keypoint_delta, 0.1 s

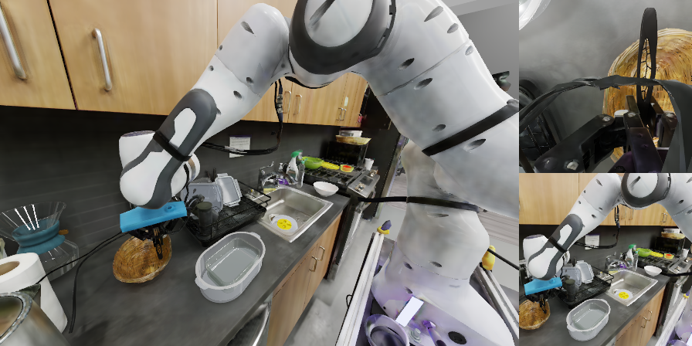R -298 392 426, -4 99 10, -84 2 -55, 15. Camera 640, 2 31 95, 100 -7 0

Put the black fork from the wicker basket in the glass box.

R595487484482501490514500498
